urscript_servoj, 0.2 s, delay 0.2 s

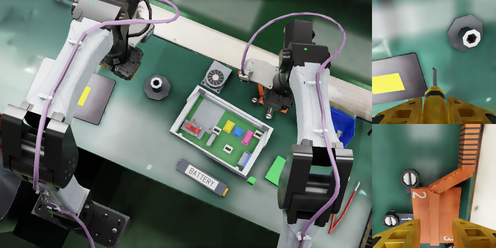R joints 18 135 113 -66 -5 -72, 435 -73 36, 0 9 -100, 100 1 0, 25. L joints 5 102 87 -76 0 13, 323 257 145, 0 0 -100, -14 -99 0, 19. Camera 57 -7 1064, 22 9 -97, 39 -92 0
servoj([0.3164, 2.3584, 1.9637, -1.1499, -0.0818, -1.2598]) # right
rq_move(188) # right
servoj([0.0814, 1.7726, 1.5171, -1.3183, 0.0045, 0.2260]) # left
rq_move(204) # left

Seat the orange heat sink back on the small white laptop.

servoj([0.3198, 2.3676, 1.9304, -1.1108, -0.0755, -1.2477]) # right
rq_move(189) # right
rq_move(241) # left
